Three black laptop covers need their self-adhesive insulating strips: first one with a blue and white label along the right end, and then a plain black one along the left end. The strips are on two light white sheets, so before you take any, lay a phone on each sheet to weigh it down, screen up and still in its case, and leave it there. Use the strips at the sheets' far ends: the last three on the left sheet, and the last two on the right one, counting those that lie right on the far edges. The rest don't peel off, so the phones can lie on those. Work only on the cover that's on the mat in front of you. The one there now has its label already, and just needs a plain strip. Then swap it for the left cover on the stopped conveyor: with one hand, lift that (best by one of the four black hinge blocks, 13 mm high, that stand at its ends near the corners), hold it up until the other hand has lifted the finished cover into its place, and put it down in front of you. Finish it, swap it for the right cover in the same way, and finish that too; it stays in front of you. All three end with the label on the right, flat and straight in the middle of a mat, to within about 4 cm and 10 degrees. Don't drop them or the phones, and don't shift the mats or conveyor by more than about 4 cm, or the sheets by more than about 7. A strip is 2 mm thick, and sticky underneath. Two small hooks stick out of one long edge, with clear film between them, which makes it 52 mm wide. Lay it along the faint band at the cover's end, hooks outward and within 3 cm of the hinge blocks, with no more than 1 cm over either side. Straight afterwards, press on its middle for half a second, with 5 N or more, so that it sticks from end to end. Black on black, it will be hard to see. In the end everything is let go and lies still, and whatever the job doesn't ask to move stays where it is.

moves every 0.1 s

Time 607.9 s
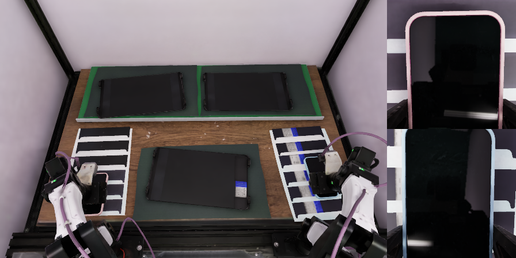C557 R605726340501593536600496509076 L412730331502595530600496504076

R490506491496500506490 L493490508505499504490
R491504493497500505490 L495491506504499503490
R493502496498499503490 L496493505502500502490
R496501498 L497495504
R498500500 L498496503
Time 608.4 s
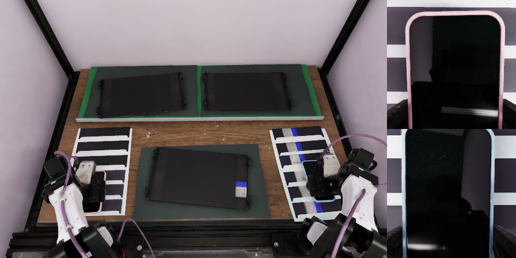C557 R603728337497594533600500508076 L411729332499594533600499505076

L498497503
hold
hold
hold
hold
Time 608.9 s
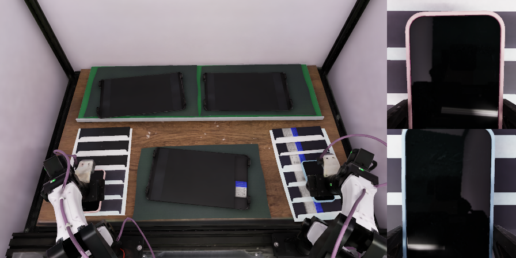C557 R603728337497594533600501508076 L410728333499594533600499505076

hold
R501504501 L501505500
R501509501 L501510499
R501515501 L501516499
R502518502 L502522498
R504515505 L504526496
R505512507503500498490 L505527494
